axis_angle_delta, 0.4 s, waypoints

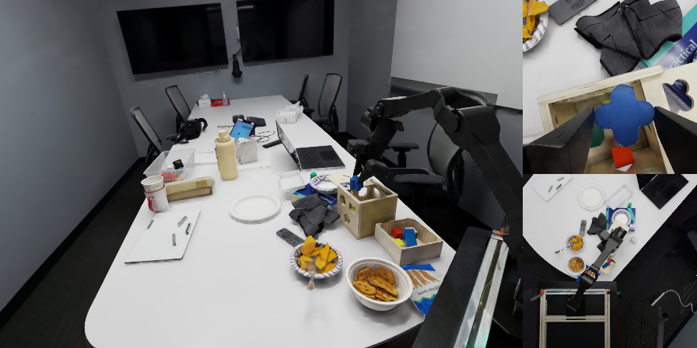R 453 -227 193, 34 25 -91, 68 -73 5, 42. Camera 83 550 602, 67 -62 -41, -71 -70 -10

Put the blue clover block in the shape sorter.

position: 0.0 0.0 -2.3; rotation: -0.62 -0.77 0.13 0.4; gripper: 3.5
